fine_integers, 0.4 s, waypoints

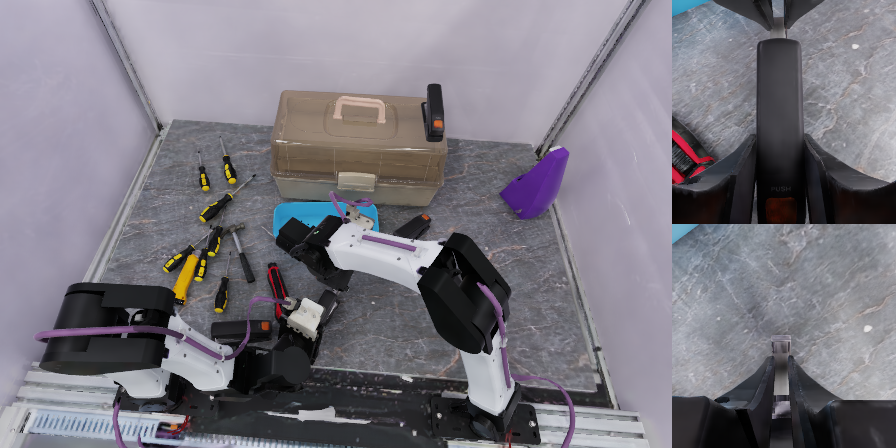R 259 -12 58, 45 -25 -86, -43 -90 3, 11. L 158 33 48, 86 -40 -32, -43 -90 -1, 29. Camera -127 -19 854, 55 3 -83, 7 -100 1
25857,-1237,5835,28198,-6293,7707,1111,15773,3347,4774,23096,-5287,16612,2900

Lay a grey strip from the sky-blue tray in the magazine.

25853,-1370,5308,28155,-6280,7765,0,15808,3267,4806,23145,-5242,16610,0
